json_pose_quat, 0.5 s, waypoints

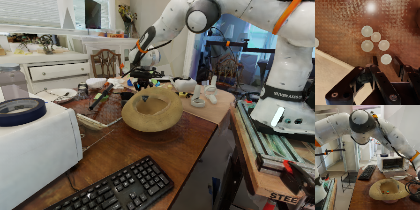R 655 -286 16, -1 0 -100, 100 8 -1, 34. Camera 285 666 414, 24 -88 -42, -95 -30 7
{"arm": {"position": [0.655, -0.286, 0.016], "rotation": [0.001, -0.677, -0.736, 0.004], "gripper": 0.034}}

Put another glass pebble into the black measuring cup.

{"arm": {"position": [0.658, -0.286, 0.008], "rotation": [0.000, -0.676, -0.737, 0.003]}}
